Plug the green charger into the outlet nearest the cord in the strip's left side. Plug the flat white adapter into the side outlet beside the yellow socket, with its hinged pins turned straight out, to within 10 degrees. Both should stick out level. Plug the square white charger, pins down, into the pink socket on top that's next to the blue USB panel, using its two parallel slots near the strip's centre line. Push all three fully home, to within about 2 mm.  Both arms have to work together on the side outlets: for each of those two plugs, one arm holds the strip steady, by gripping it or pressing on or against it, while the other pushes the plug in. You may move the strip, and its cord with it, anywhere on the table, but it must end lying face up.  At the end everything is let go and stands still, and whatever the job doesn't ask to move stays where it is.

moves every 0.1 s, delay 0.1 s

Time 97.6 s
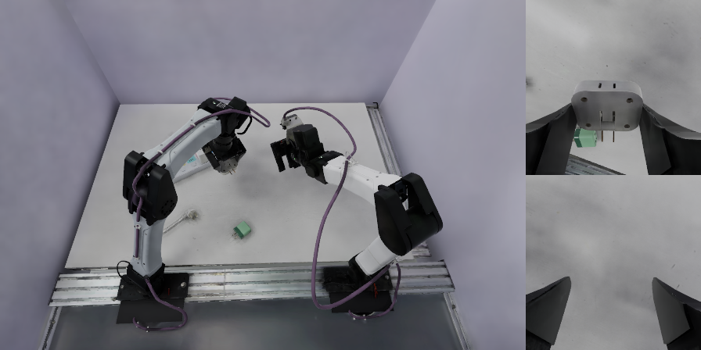C559 R515691383469561573589491544087 L464685373482595524583501556065

R425491508512503508500 L441486555510506502490
R425491504512503509500 L439489553510506503490
R426492498511502510500 L437490550510506504490
R426493494511502511500 L436488548510506505490
R427495489511502511500 L435489546510506505490
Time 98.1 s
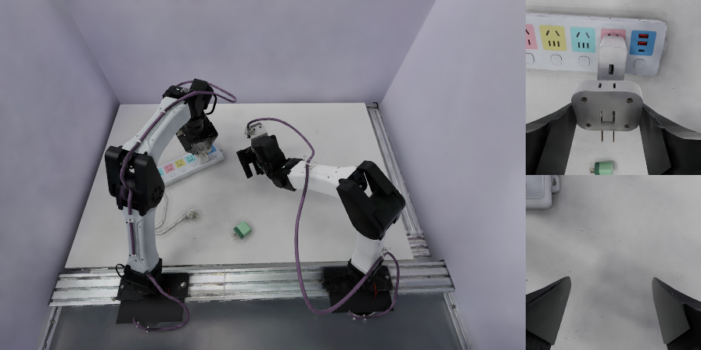C559 R488697379464555575587491548087 L439685388479593529583501556065

R428496485510503511500 L433491545511505506490
R429497480510503512500 L436504545510505506490
R431497476509503513500 L439514545510505506490
R432498474509502513500 L449529545510505505490
R432499474508502513500 L456539544509505504490
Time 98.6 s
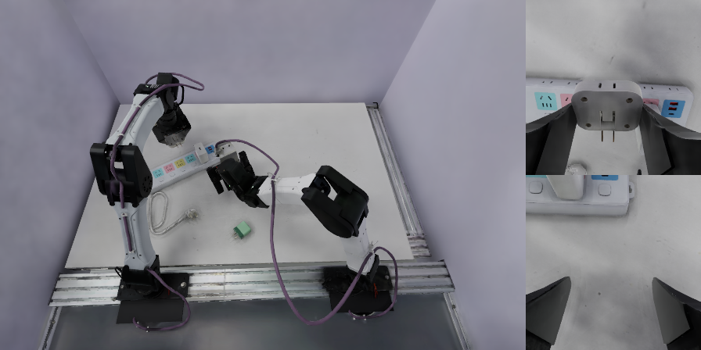C559 R461705366457548576585493552087 L413693401474590534583503556065

R430498482508502513500 L467541536508505503490
R428499490508502512500 L475538532509505502490
R435498501507502511500 L487528522509504501490
R443499507507502509500 L496519517510504500490
R459499512505502507500 L503507513510503500490
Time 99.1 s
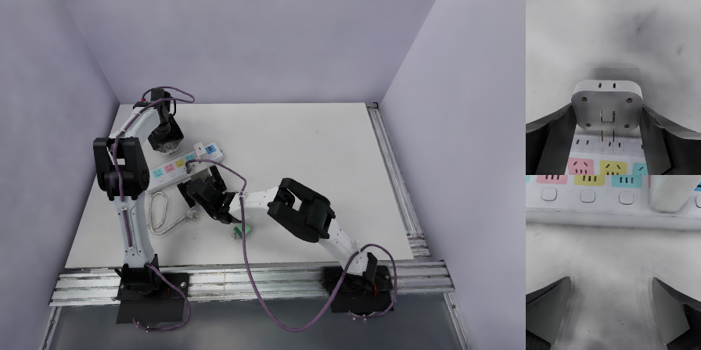C559 R439711362451541577584497555087 L406710403472590534584506554065

R469499515504503506500 L506498509509503499490
R480500516503503504500 L505489510509503499490
R484500514503502503500 L503488509508502499490
R491500509502502502500 L503488510506502499490
R496499507 L503489509506502499490
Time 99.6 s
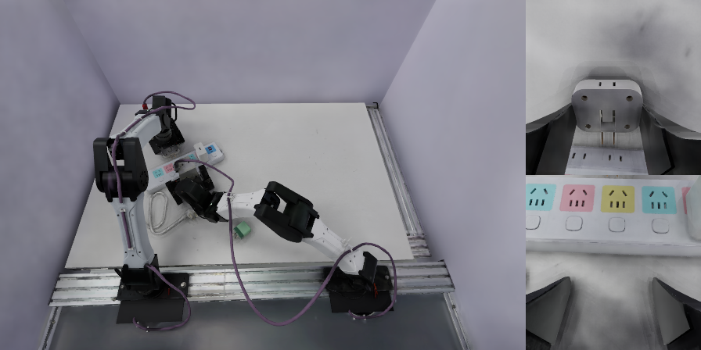C559 R430712366450537578584500554087 L406713403472588538584504554065

R499500505 L503489509505502499490
R499500505 L503489509505502499490
R499499505 L503489509505502499490
R499499505 L503489510505502499490
R499499505 L503489509505502499490
R499500505 L503489509505502499490
R499499505 L503488510505502499490
R500499504 L503489510505502499490
R500499504 L503489509505502499490
